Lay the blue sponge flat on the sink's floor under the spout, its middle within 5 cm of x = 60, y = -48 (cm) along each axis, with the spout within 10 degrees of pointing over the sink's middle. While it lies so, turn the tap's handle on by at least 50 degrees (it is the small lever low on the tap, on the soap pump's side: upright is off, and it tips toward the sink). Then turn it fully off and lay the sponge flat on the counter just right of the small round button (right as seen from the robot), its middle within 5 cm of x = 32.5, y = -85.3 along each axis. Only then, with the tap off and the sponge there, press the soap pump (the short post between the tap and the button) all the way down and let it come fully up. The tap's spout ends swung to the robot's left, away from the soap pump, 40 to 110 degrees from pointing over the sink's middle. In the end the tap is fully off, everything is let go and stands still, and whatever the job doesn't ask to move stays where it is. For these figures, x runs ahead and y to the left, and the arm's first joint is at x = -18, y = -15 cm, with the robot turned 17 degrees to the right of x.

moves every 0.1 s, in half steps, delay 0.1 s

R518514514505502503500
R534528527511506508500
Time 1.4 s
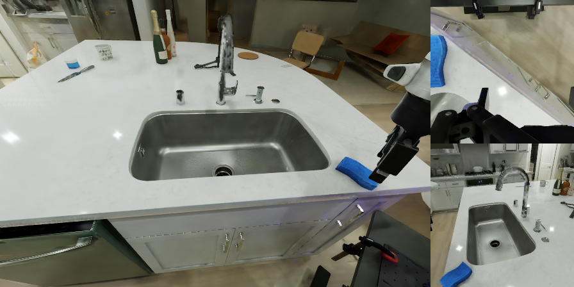C544 R595577308505600493430498429088e677491229

R555542543518508514500
R572550550522510515500
R578548548525508517500
R579546545525508519500
R577546546527508518500
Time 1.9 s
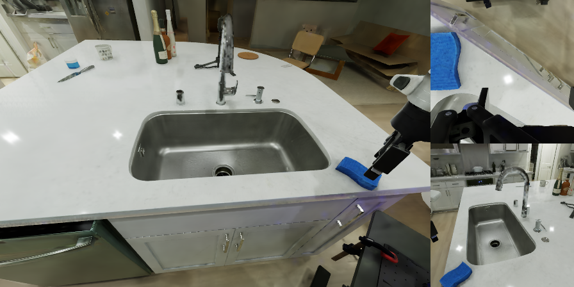C544 R605587317497600502425499434088e681493225

R577546546527508518500
R577548546527508518500
R575548546527508516500
R575548546527508516500
R571544542526508514500
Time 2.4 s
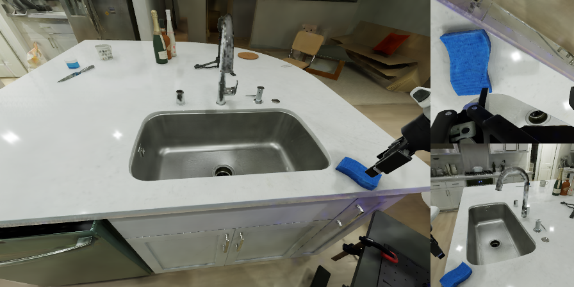C544 R618596327487598516420499439088e684497218

R564540537524506515500
R553532533522504511500
R544524526518504510500
R536518523515502508500
R531514520513502506500
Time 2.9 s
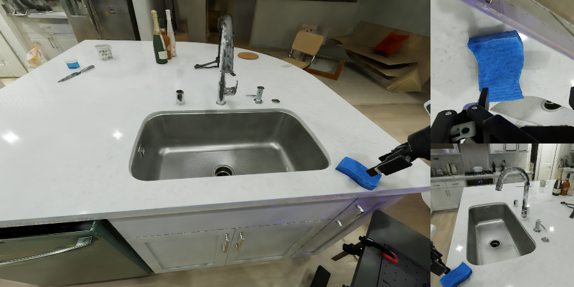C544 R627603332480594526418499443088e684498216

R527512518511502505500
R527512516510500503500
R525512517510500501500
R525512517508500501500
R524512515508500501500
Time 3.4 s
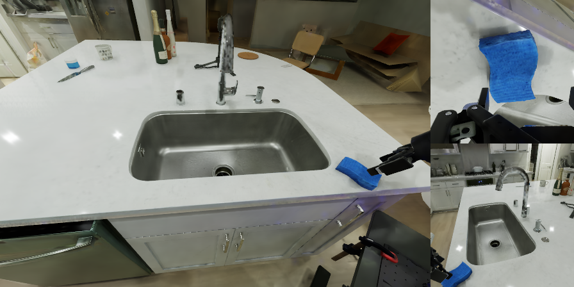C544 R630605335478593531417498444088e684498216

R522512515508500501500
R518508512506500499500
R507504507
R499500504
R494500503
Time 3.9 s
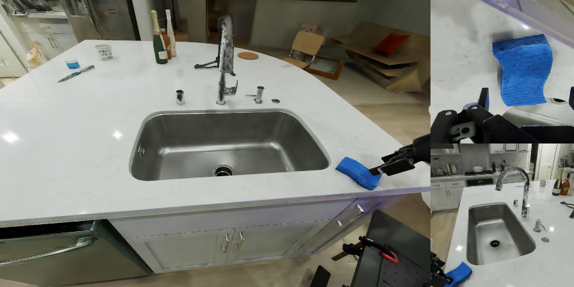C544 R633607336478592532417500444088e685497217

R497500505
R497500505
hold
hold
hold
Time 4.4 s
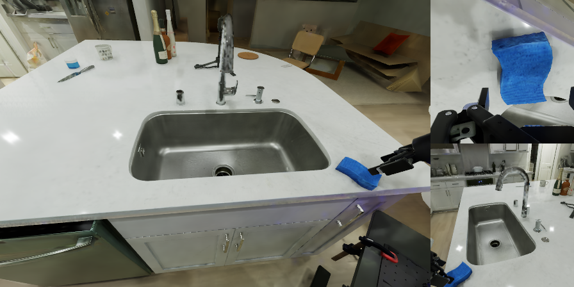C544 R632606336478592533417500445088e685497218

hold
hold
hold
R495520505
R490540512500502500500
R486560518
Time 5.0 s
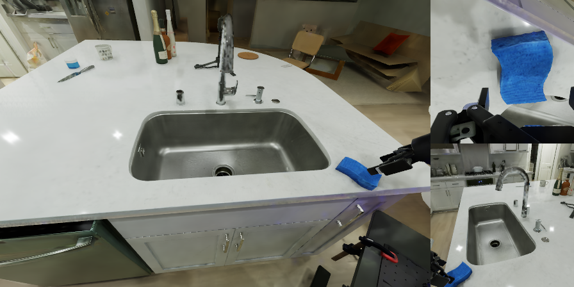C544 R632608337477591534417500445088e684496221

R487572522
R489570524
R491564523
R497542521
R501522518
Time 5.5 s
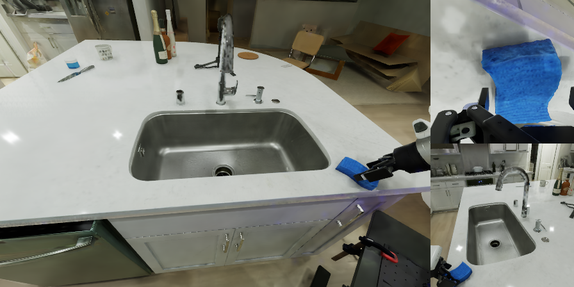C544 R629619339477591534417500445088e679491235

R503506518500504498460
R502498516500504500460
R502496514500504500460
R502496512500502500460
R501496510500502500460
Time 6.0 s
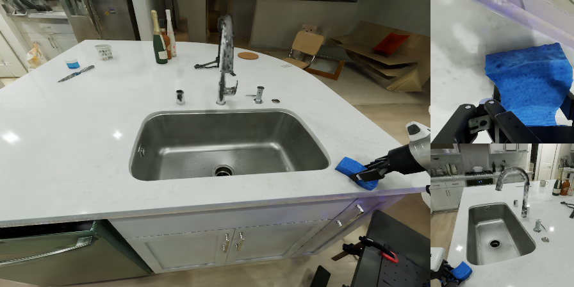C544 R629620340478591534416500446055e676489240

R501500506498502500460
R500500502498500500460
R498500500500498498460
hold
hold
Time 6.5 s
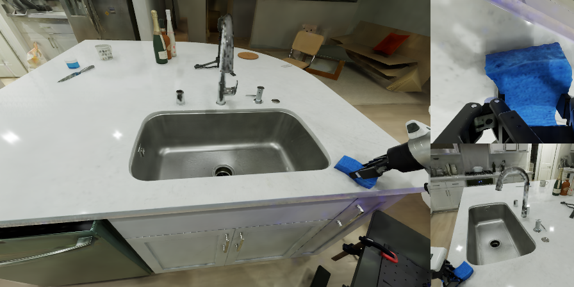C544 R629620341478591534416500446055e676489241

R504500497
R506500499
R493474507
R482450515
R473432520e532512455
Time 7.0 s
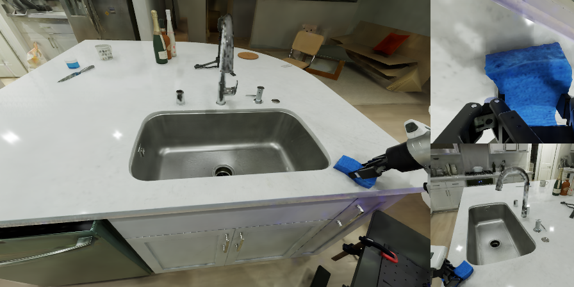C544 R628619342479592534416501445055e676489240

R468422519e540516452
R477440509
R484460500
R493480493
R495490491
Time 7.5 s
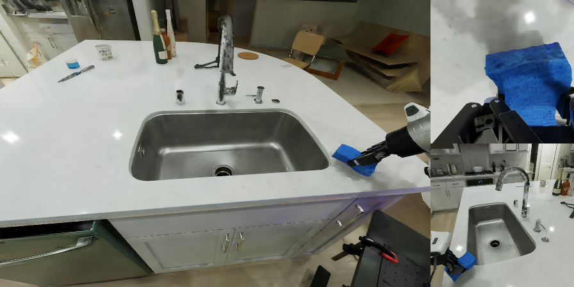C544 R624610346478591534416500445055e678490236

R497494490
R495494491
R497494492
R497494494
R499496496
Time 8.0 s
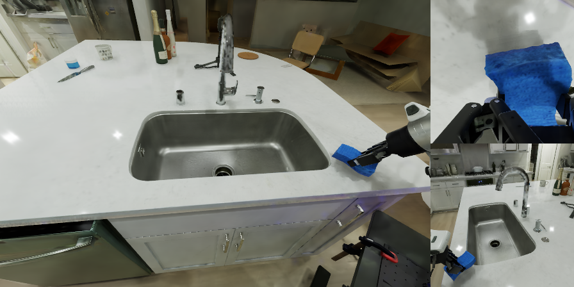C544 R624609345479591534416501446055e679491235

hold
hold
R502504498
R500504498
R499504496
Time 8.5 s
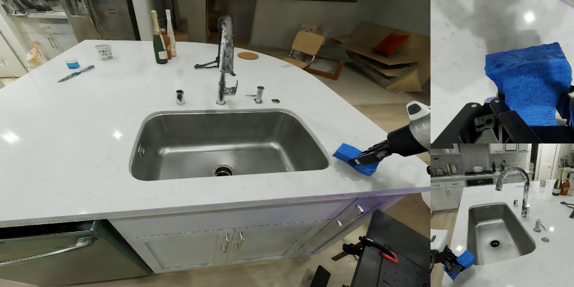C544 R624608345478591534416500446055e680491234

R500504498
hold
hold
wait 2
R479500521502494500490
R459500540502488500490
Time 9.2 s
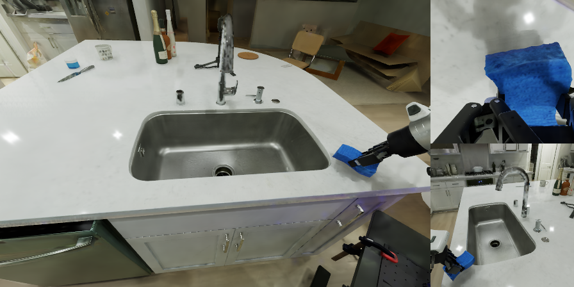C544 R623609344478592534416500446055e680491235

R440500563504484499490
R431502581504482497490
R428506591505480495490
R447510578503486493490
R447510580505486493490
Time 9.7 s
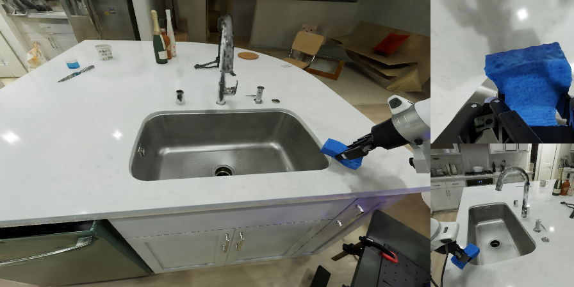C544 R613607351474591533422500438055e678490245

R443510583505484495490
R434506590507482495490
R447506578507486495490
R445508581507486493490
R439512581507484493490
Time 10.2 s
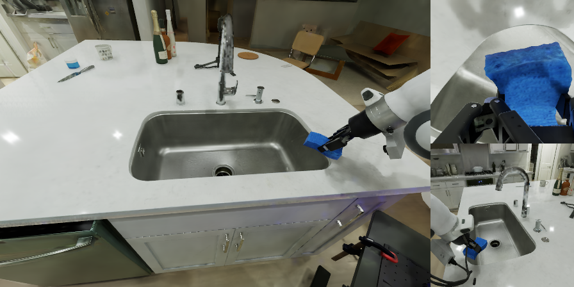C544 R603608361472591531428501430055e668489258

R432512589509482493490
R444510577509486493490
R442518575511484490490
R438526574509484491490
R428532577509482491490
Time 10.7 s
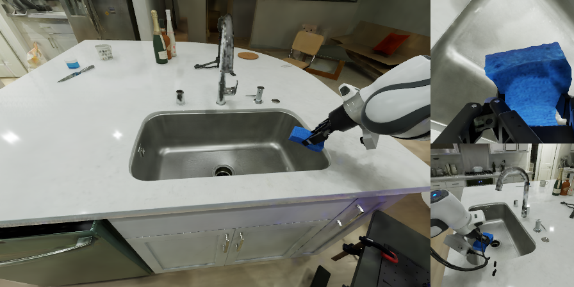C544 R591610372468590530436503423055e650490265

R439528565507486491490
R436540562505486491490
R436552560505486491490
R428558563503484493490
R441552555503488495490
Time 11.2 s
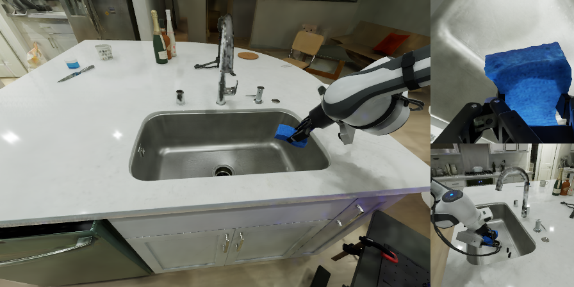C544 R580615380468590530443508418055e632495269

R439558551503488495490
R434566550504488497490
R426572549502486498490
R439562543502488500490
R438566545502488500490
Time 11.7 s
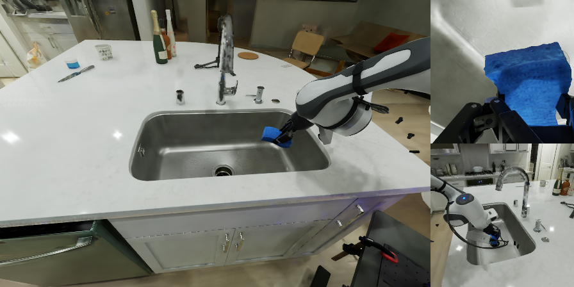C544 R571622385468590530449510415055e620502275

R432570546502488500490
R424576547502486500490
R437566539502490500490
R435570540502490502490
R429574542500488502490
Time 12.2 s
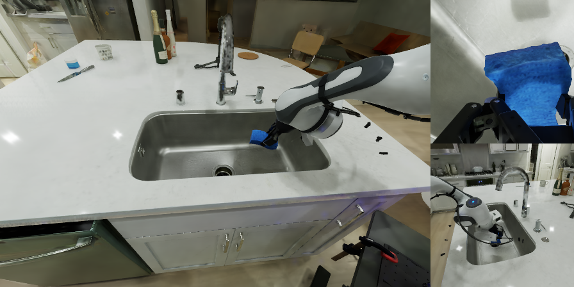C544 R561631391468590529455513411055e612511281

R422578546500486502490
R437568539500490502490
R435574540500490502490
R431578540500488502490
R423584541501486504490
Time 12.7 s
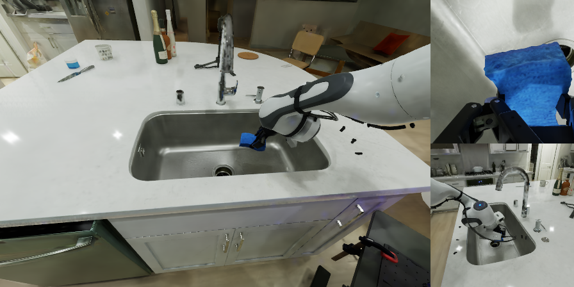C544 R549640396467590528462514409055e605522287

R436572535501488504490
R438580535500490502490
R436584535500490502490
R429592538500488502490
R442582533500490502490
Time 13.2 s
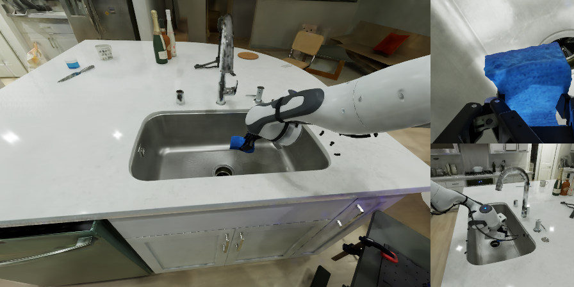C544 R539650401466590527468516407055e600534292

R446590532498494502490
R448596530498496502490
R442604531
R453590525
R457592522
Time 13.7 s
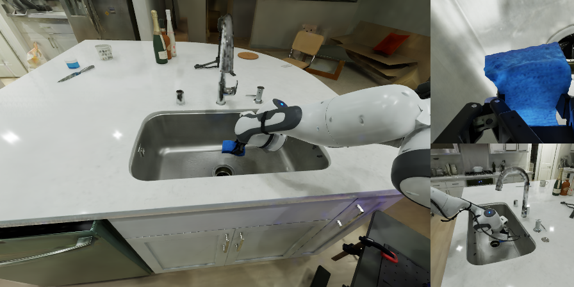C544 R531661406465590527471517406055e597548297

R462590520
R466586517
R470580514
R473572512
R481558509495500505490
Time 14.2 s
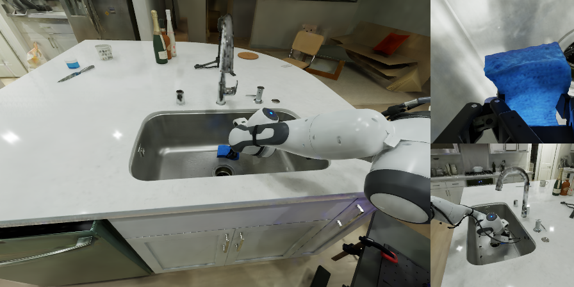C544 R526671408466590527471518406055e596560300

R485552506495500505490
R490548503495500505490
R492548501495500505490
R493550497494502503490
R495552497494502503490
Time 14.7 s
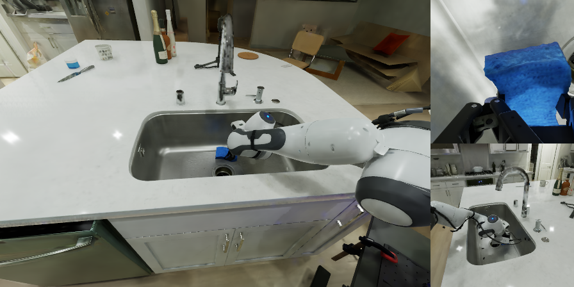C544 R525675409465590527472518406055e597566301

R495552497494502503490
R495546497494502503490
R497540496495502505490
R497534496495502505490
R497532496495502505534
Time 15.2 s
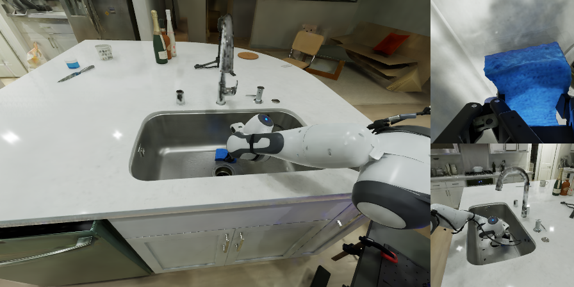C544 R525678409465590527472518406055e597569301

R497530496497500505534
R497530494496500503534
R499528496496500503525
R500520498498500502515
R498510500498500500505
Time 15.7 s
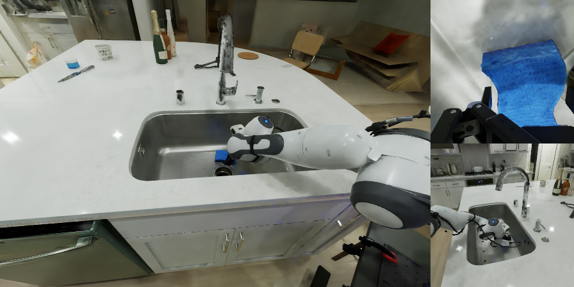C544 R525682409464590526471515405088e598572302

hold
R498496500
R500496498
hold
R504500497
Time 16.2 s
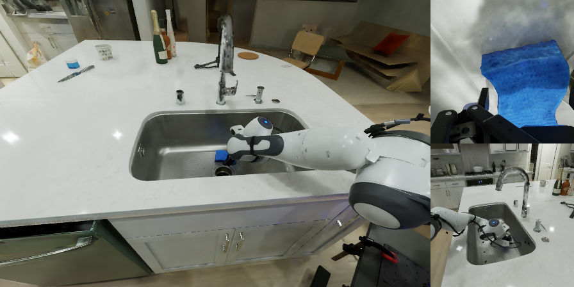C544 R524682409464590525472515405088e599573303

R504500497
R504500497
R504498499
hold
hold
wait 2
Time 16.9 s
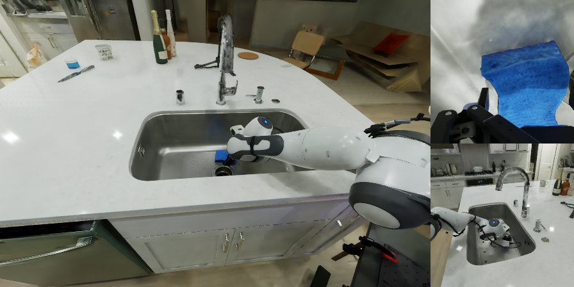C544 R524682409464590525471515405088e599572303

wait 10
R511472490
R520446483
R535406477500502502460
R546374471501504506460
R556358480502518512460
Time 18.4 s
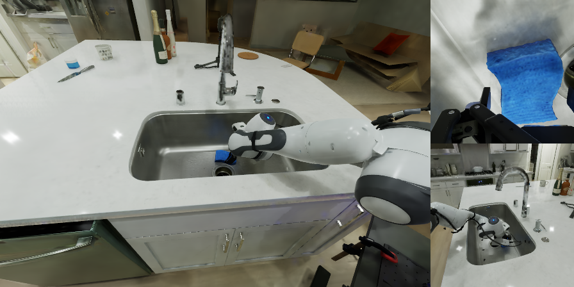C544 R528673409465590526470515406074e599561301

R559354488499530518460
R560360497499538522460
R557370506499544522460
R553374517499548524460
R550374525500550526468
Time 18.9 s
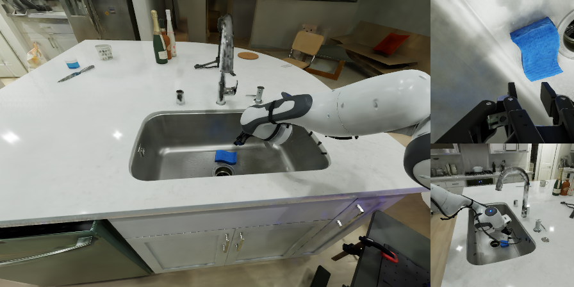C544 R538647411462586533448509415022e603538298

R542368540504550528478
R534360552508550527488
R519358562514544526500
R506358568520540525500
R489364576524536525500
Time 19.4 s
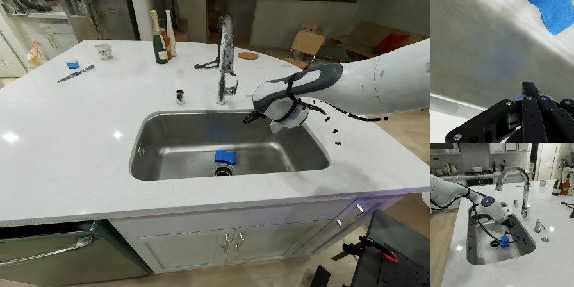C544 R544621421460579547425502433000e607526294

R480368584528532524500
R467368594531530522500
R460368603533528521500
R455370611535526519500
R450378618535524519500
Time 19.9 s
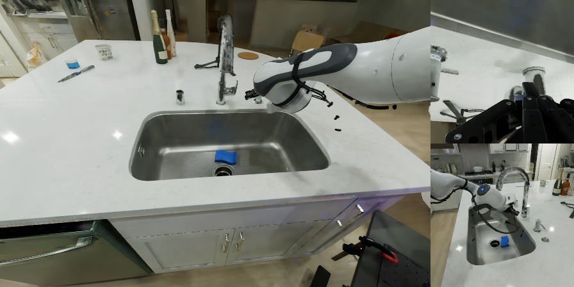C544 R542595434461566565414499449000e606526293

R449420620530518514500
R447458613525512508500
R447488598521506503500
R448506586516502502500
R452508572512500502500
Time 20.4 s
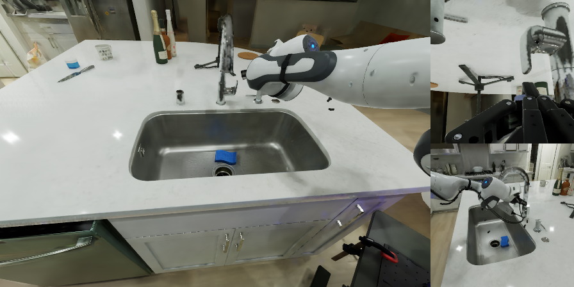C544 R539583448464556575409498458000e603536297

R456510559510498503500
R458510548508496501500
R459510540508494501500
R461512536506494501500
R462514532506494501500
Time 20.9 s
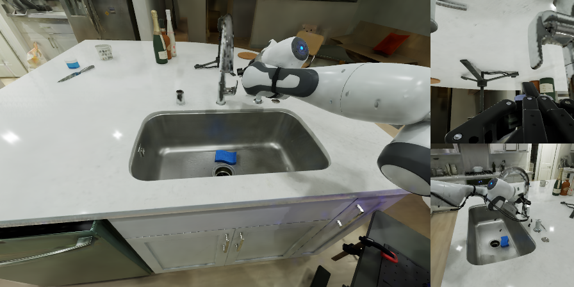C544 R536584457466554577408499460000e604549304

R464514529506494501500
R465516525506494499500
R466514519506494499500
R469514512506494499500
R471514506504492501500
